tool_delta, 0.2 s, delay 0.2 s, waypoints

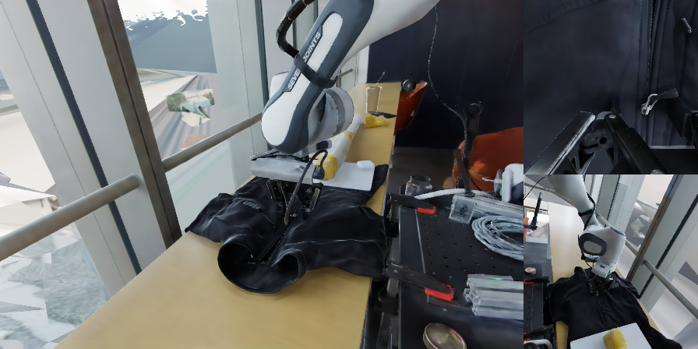R 53 380 560, -1 100 0, -89 -1 45, 48. Camera 408, -4 42 91, 100 9 0

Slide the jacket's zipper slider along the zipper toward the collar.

R499500424501500499499
